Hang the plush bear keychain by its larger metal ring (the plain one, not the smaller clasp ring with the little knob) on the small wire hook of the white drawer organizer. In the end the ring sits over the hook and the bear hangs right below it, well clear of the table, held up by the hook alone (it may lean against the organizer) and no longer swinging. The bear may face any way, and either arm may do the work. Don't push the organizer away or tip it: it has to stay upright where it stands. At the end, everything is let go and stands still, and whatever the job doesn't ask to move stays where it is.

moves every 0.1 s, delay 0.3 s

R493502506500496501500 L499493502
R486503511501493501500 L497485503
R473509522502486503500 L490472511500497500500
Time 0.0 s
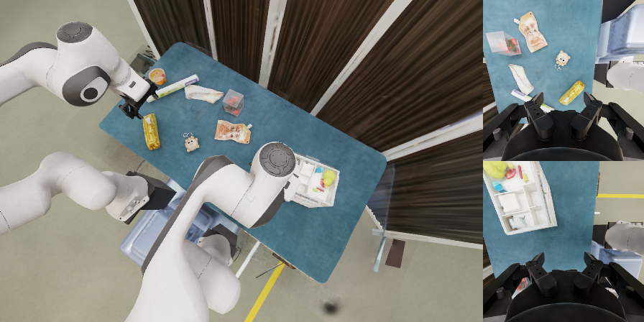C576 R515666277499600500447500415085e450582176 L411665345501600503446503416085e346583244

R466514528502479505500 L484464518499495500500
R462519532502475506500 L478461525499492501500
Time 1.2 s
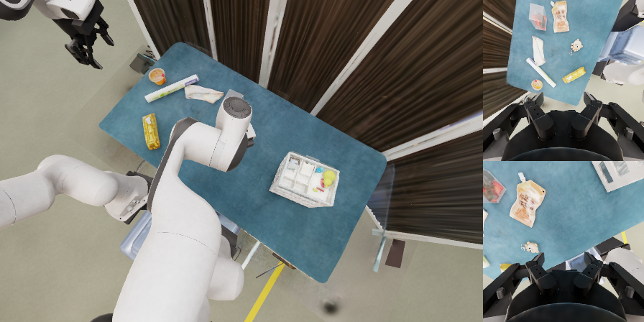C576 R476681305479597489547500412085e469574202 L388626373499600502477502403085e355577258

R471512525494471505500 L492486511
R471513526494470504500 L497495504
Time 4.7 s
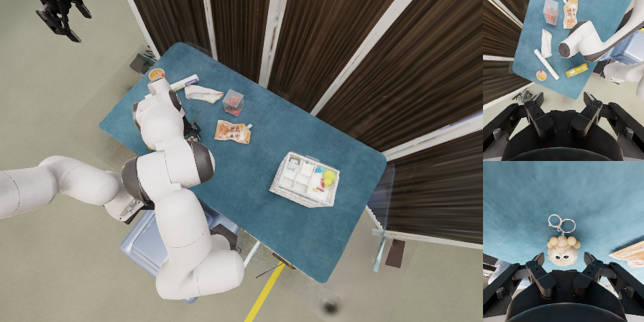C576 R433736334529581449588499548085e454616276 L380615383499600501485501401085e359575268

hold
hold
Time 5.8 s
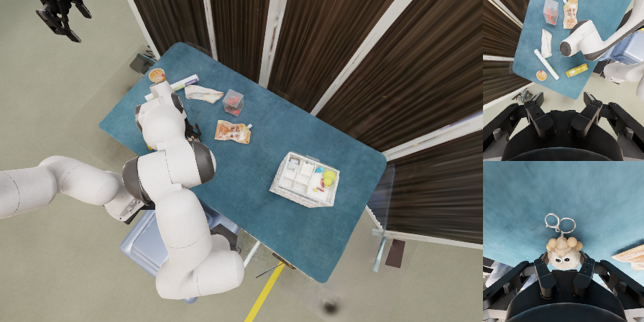C576 R434738333528582449588499548060e455616275 L380615383499600501485501401085e359575268

R500500500500500500460
R499491500500500500460
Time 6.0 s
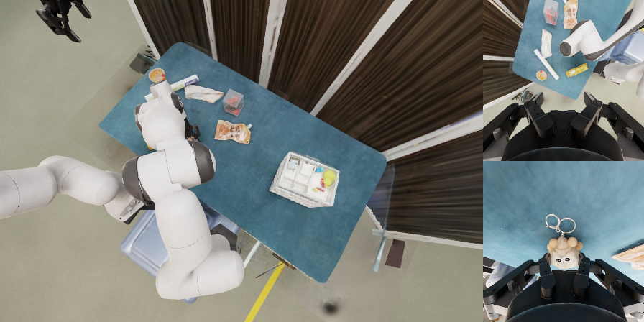C576 R434737333528582449588499548051e455616275 L380615383499600501485501401085e359575268

R499482500
R499462499
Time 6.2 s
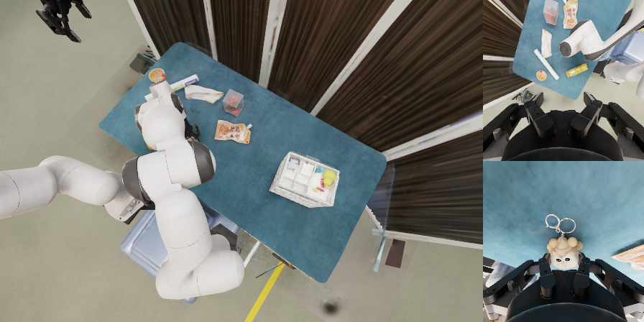C576 R434737333528582449588499548051e455616275 L380615383499600501485501401085e359575268

R500451499
R501439498
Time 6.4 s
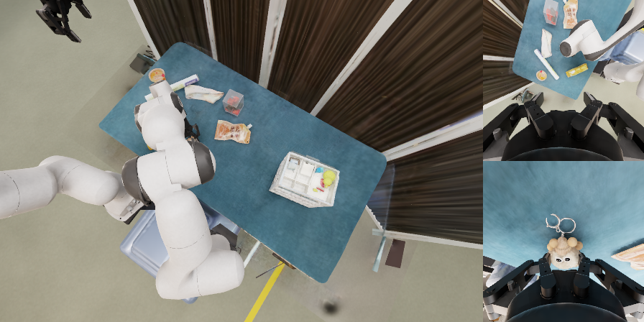C576 R434736333528582450588499548051e455615275 L380615383499600501485501401085e359575268

R502434497
R519442484502502502490
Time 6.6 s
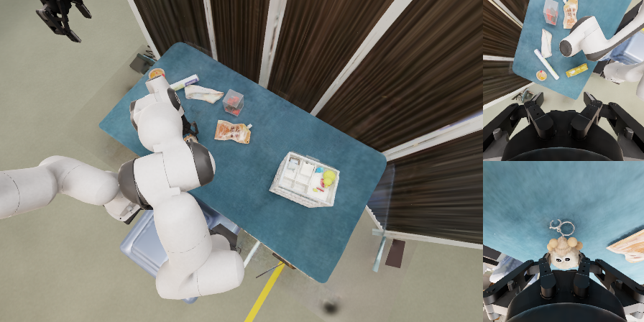C576 R433727333528582450588499548051e455611272 L380615383499600501485501401085e359575268

R534453471504504503490
R547471456506506504490
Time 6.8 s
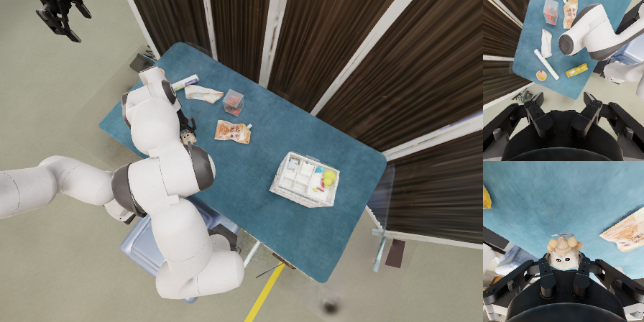C576 R433714333528582450588499548051e456605268 L380615383499600501485501401085e359575268

R543478452508506504490
R539484448509506504490
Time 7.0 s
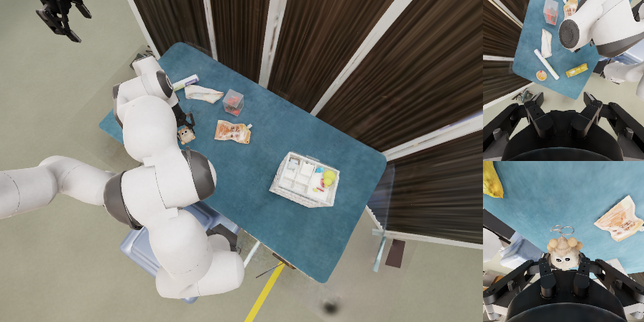C576 R438701330526583451589499546051e459597261 L380615383499600501485501401085e359575268

R540486446510506504490
R541489446511507504490
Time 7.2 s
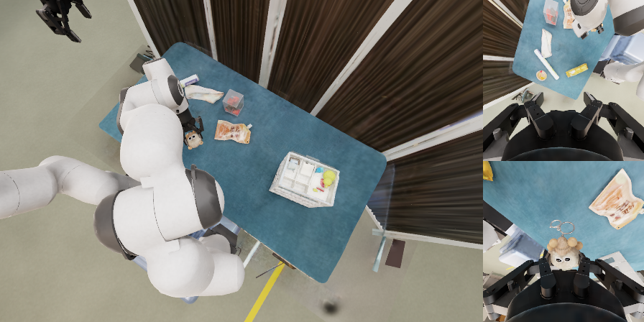C576 R448695321522586453591500542051e464587248 L380615383499600501485501401085e359575268

R540491446511507504490
R540493446511507504490
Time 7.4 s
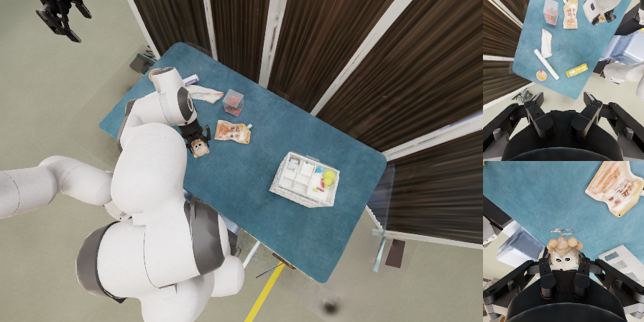C576 R456692310517589458593500537051e466579233 L380615383499600501485501401085e359575268

R541495447512507503490
R543496449512507503490
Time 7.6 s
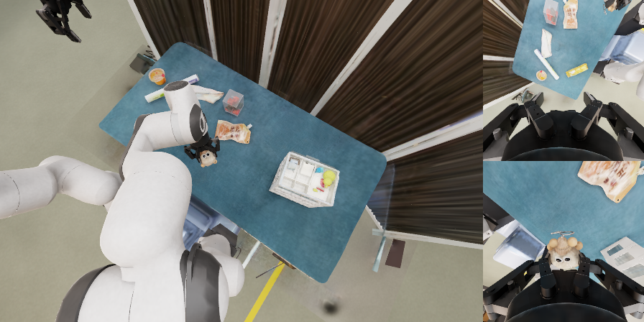C576 R465689299513592464595499532051e467575216 L380615383499600501485501401085e359575268

R544496450512507503490
R548496453511507502490
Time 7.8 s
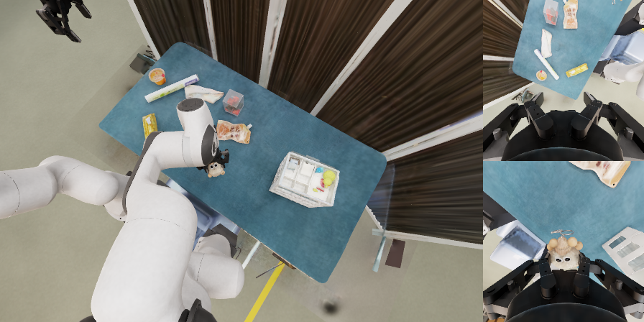C576 R474687288508595471596500526051e466575199 L380615383499600501485501401085e359575268

R550497454511507501490
R553498457511507501490
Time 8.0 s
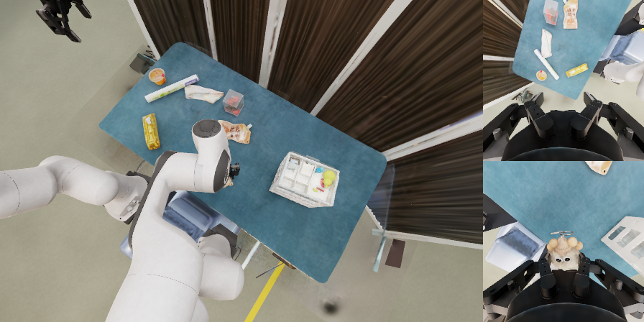C576 R483686278505598479598500520051e464578182 L380615383499600501485501401085e359575268

R556498460511507501490
R559498464510506500490
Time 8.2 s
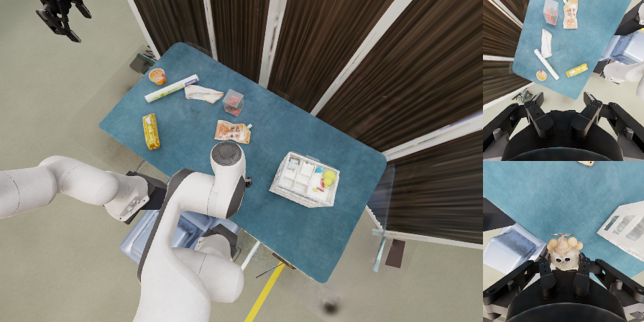C576 R493685268502599487599500515051e461584168 L380615383499600501485501401085e359575268

R560498468509505500490
R561499475508505500490
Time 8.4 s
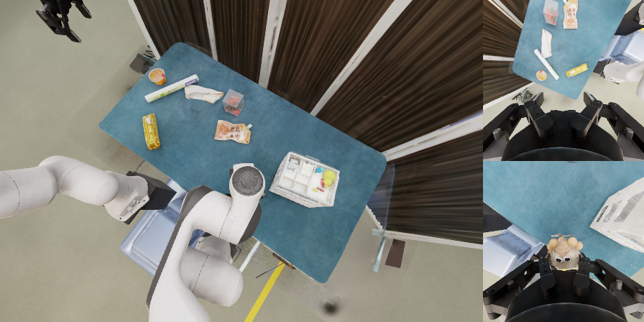C576 R504685260500600495600500509051e455591159 L380615383499600501485501401085e359575268

R564498479507505500490
R556499488504503500490
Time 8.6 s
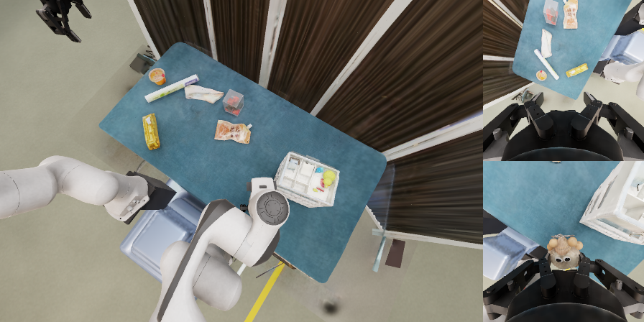C576 R517684252500600502600500504051e450594156 L380615383499600501485501401085e359575268

R547500493502501500490
R530501500
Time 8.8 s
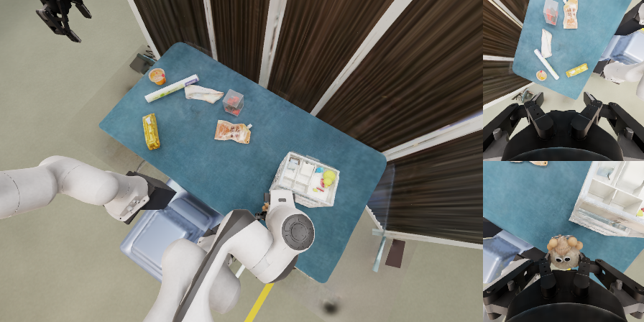C576 R530684247500600508600500499051e450592159 L380615383499600501485501401085e359575268

R520503502e519493507
R507502502e509499500
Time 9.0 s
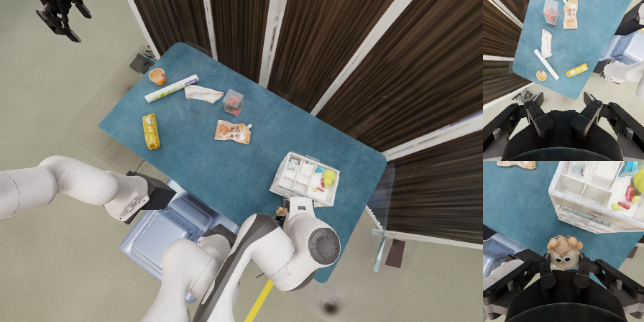C576 R541683245500599511600500497051e454588163 L380615383499600501485501401085e359575268

R503501500
hold
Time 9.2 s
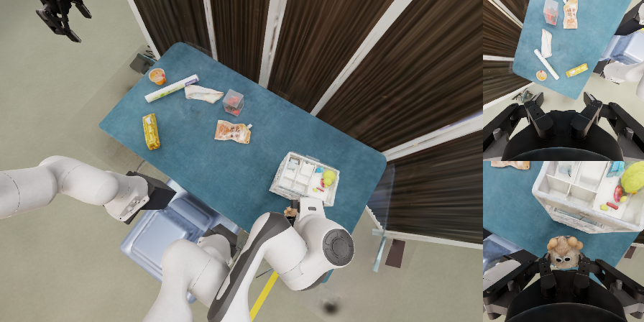C576 R547684245500599511600500497051e459585166 L380615383499600501485501401085e359575268

hold
hold
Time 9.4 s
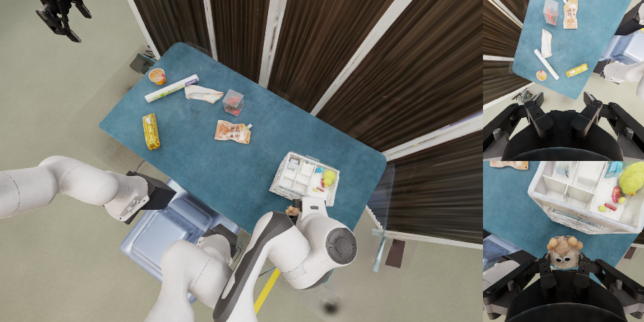C576 R548684245500599511600500497051e461585166 L380615383499600501485501401085e359575268

hold
R502502502
R504504505499499500490
R507508511497498501490
R510510516496498501490
R510508517496499501490
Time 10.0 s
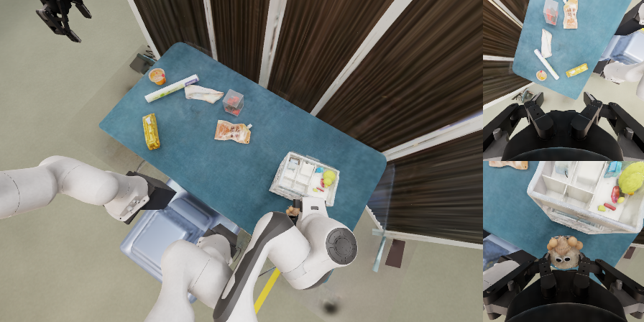C576 R549684245501599511600500498051e462585167 L380615383499600501485501401085e359575268

R508506514497499501490
R505503511
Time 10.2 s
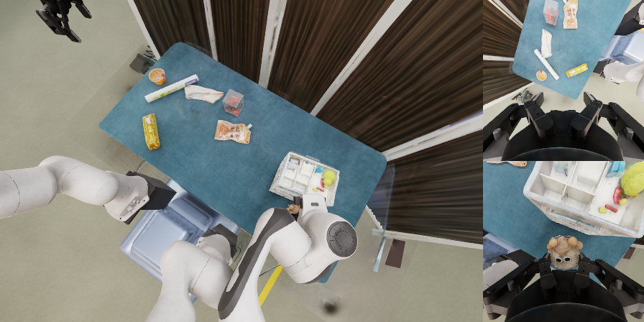C576 R550686248500600508600500499051e465583170 L380615383499600501485501401085e359575268

R505502510
R503502507
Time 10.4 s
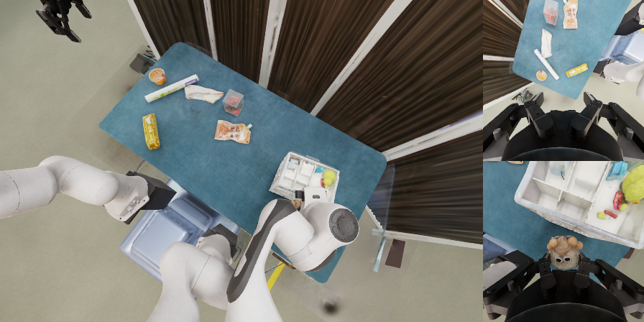C576 R552688251499600505600500500051e469580176 L380615383499600501485501401085e359575268

R502501505
R501501503
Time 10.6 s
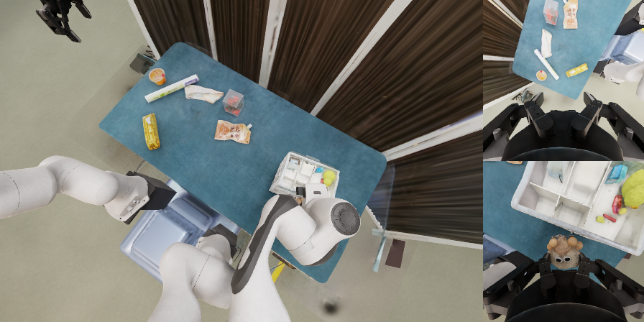C576 R553688253499600505600501500051e471579178 L380615383499600501485501401085e359575268

R501501501
R500504501
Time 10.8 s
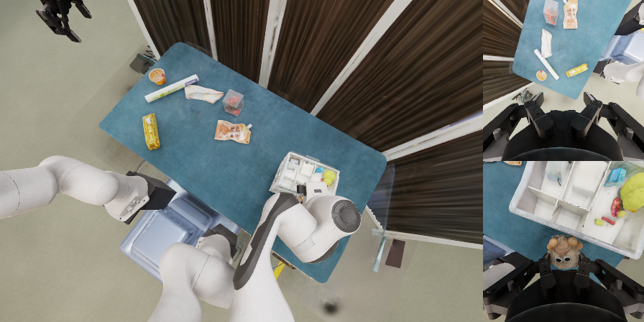C576 R553689254499600505600501500051e472579179 L380615383499600501485501401085e359575268

R500506501
R500507502
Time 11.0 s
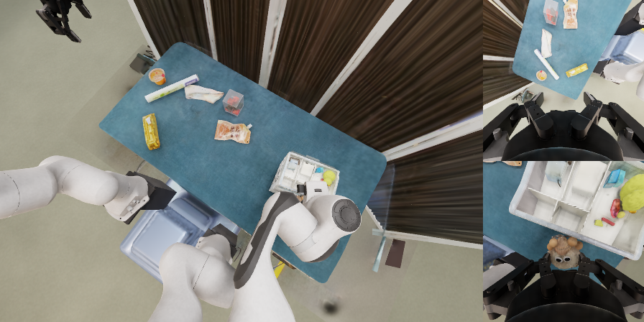C576 R553689254499600505600501500051e473579180 L380615383499600501485501401085e359575268

R500506501
R499506498
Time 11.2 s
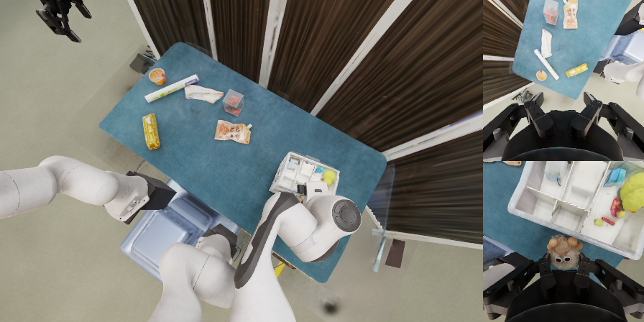C576 R554689254499600505600501500051e473578180 L380615383499600501485501401085e359575268

R498507496501501501490
R497509492502502501490
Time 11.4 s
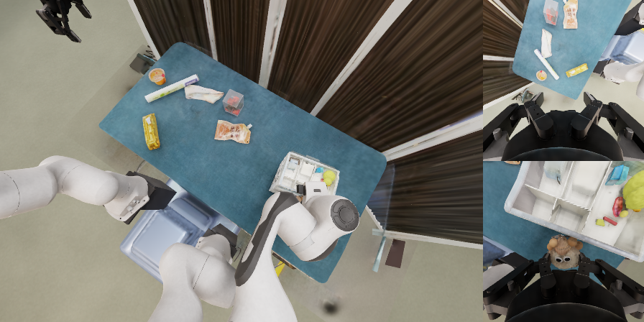C576 R554691254499600505600501500051e473578181 L380615383499600501485501401085e359575268

R498508492503503500490
R497511491504504500490
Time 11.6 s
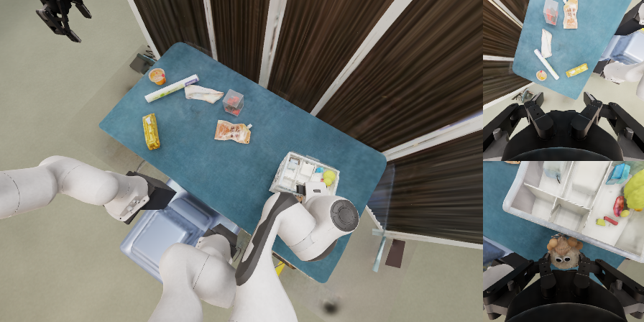C576 R553691254499600505600501500051e473578181 L380615383499600501485501401085e359575268

R496515491505505500490
R497519493506507499490
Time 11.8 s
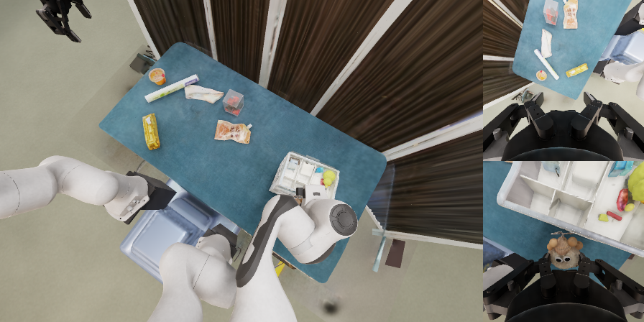C576 R553693252498600506600502498051e473578180 L380615383499600501485501401085e359575268

R497520496507507499490
R498521502507508499490
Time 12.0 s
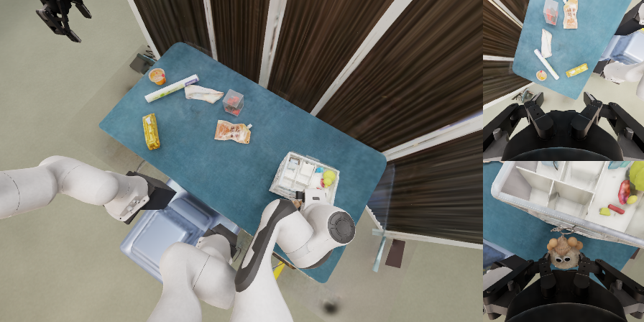C576 R552696250498600509600502495051e472579179 L380615383499600501485501401085e359575268

R500520506507508500490
R500514507504505500490
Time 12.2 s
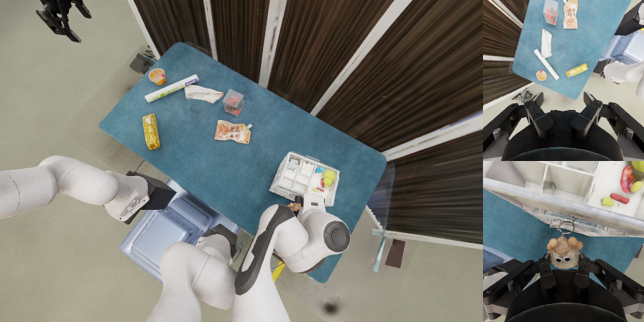C576 R552699249500599514599502490051e472579178 L380615383499600501485501401085e359575268

R501510507503504499490
R502508506504504499490
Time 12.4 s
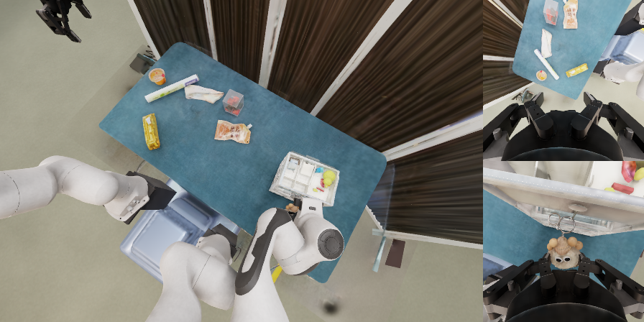C576 R552704249501598519599502484051e473579179 L380615383499600501485501401085e359575268

R501510506504504499490
R500508505503503500490
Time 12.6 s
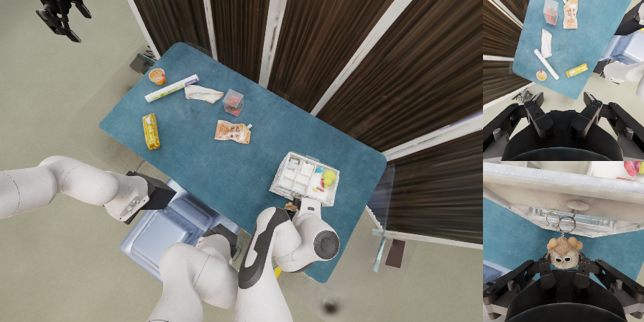C576 R552706251502598521598502480051e476578180 L380615383499600501485501401085e359575268

R501506505502502500490
R502505505502502500490
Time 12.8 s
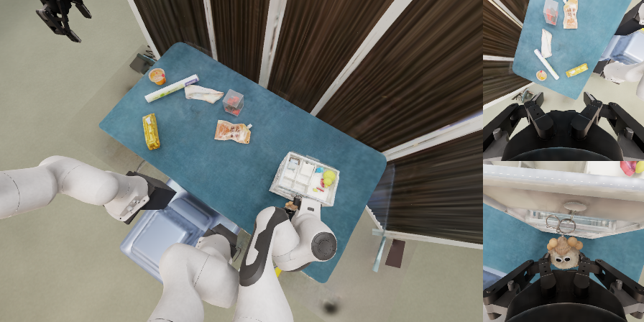C576 R552708252503597524597502477051e477578181 L380615383499600501485501401085e359575268

R502506505502503499490
R502506506502503499490
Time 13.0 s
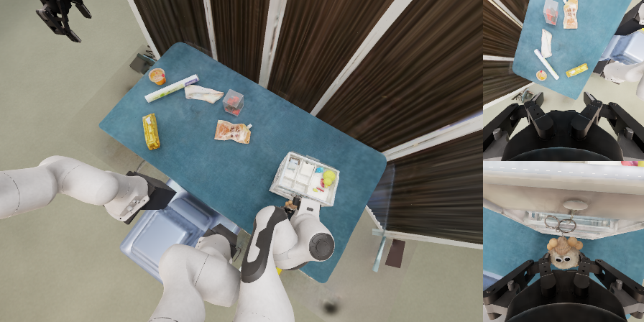C576 R552709253504597526597503475051e478578182 L380615383499600501485501401085e359575268

R500504503
R500502501e504501498
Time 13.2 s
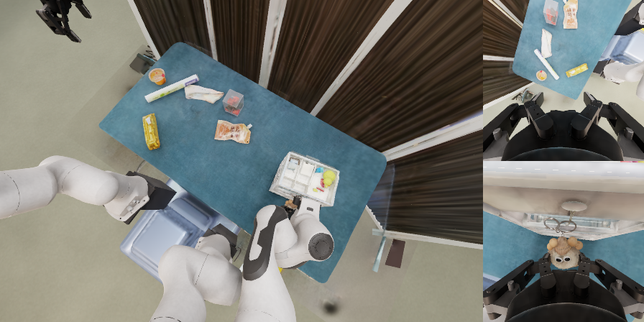C576 R552710254505596527596503474051e480578183 L380615383499600501485501401085e359575268

hold
hold
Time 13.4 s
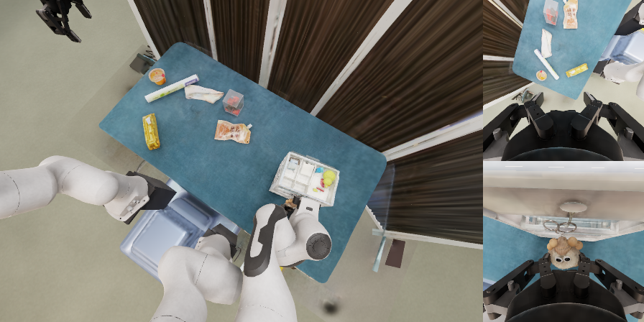C576 R552711255506596528596503472051e481578184 L380615383499600501485501401085e359575268

hold
hold
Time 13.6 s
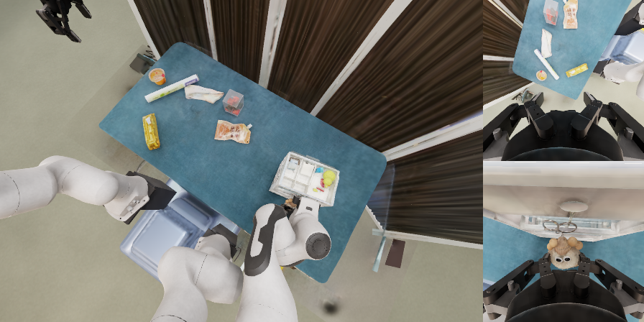C576 R553711255506596528596502472051e481578184 L380615383499600501485501401085e359575268

hold
hold
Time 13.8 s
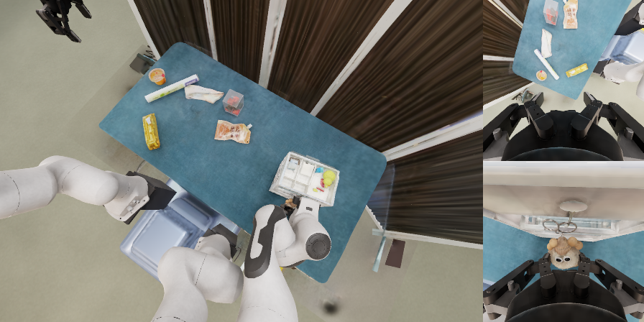C576 R552711255506596528596503472051e482578184 L380615383499600501485501401085e359575268

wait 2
R501500500500500500534
R501500500500500500534
R500500500500500500534
R500500500500500500527
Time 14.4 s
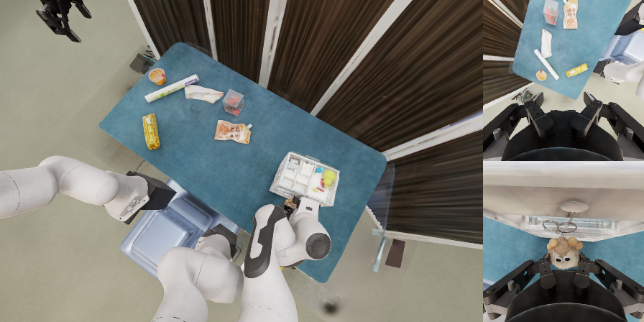C576 R552711255506596528596503472051e482578184 L380615383499600501485501401085e359575268

R500500500500500500518
R500500500500500500510
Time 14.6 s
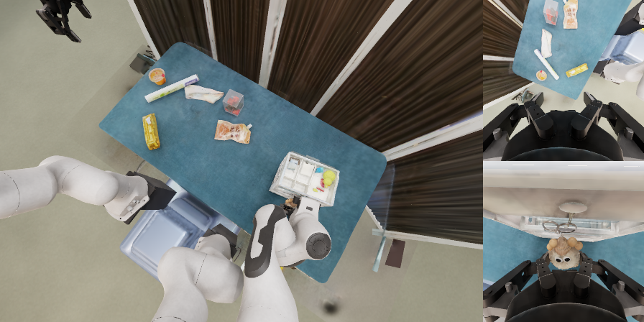C576 R553711255506596528596503472062e482578184 L380615383499600501485501401085e359575268

hold
hold
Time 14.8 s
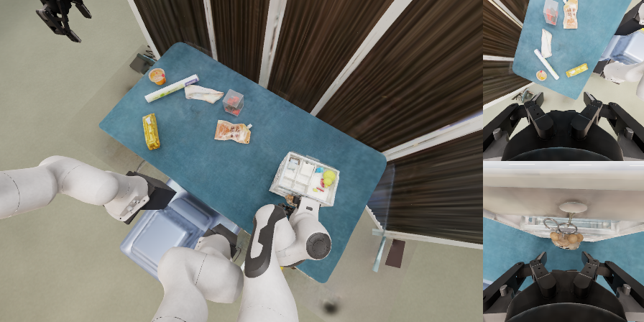C576 R553711255506596528596503472079e482578184 L380615383499600501485501401085e359575268

hold
hold
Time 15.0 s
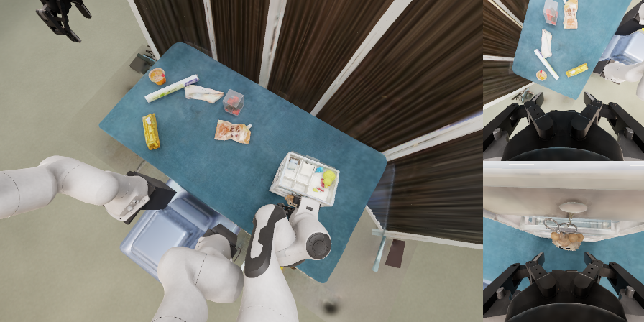C576 R553711255506596528596503472085e482578184 L380615383499600501485501401085e359575268

hold
hold
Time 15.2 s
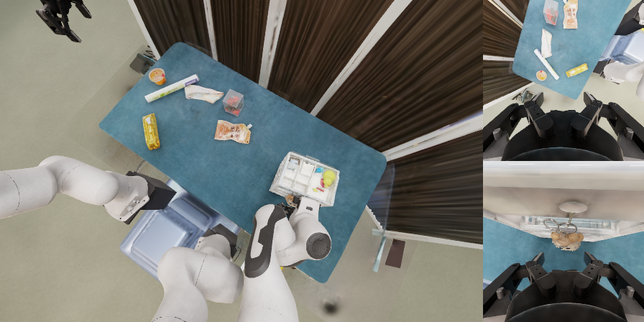C576 R553711255506596528596503472085e482578184 L380615383499600501485501401085e359575268

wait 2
R499498497
R497497493
R494489486499500500500
R492483482497500500500
R492474481494500500500
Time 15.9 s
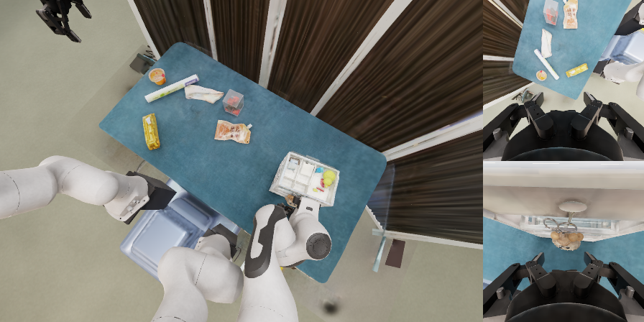C576 R553711254506596528596503472085e481578183 L380615383499600501485501401085e359575268

R492470481492500501500
R493467484491500501500
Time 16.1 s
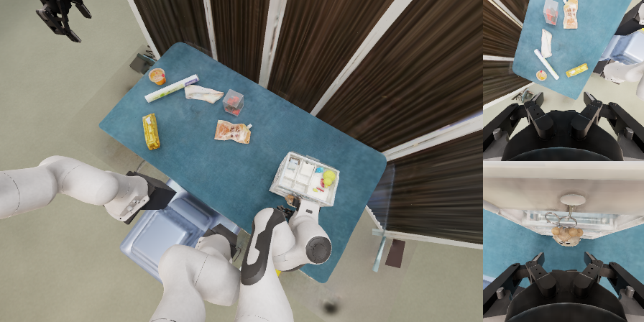C576 R551709251506596527596503472085e477579180 L380615383499600501485501401085e359575268

R494466485492500501500
R496474490494500500500
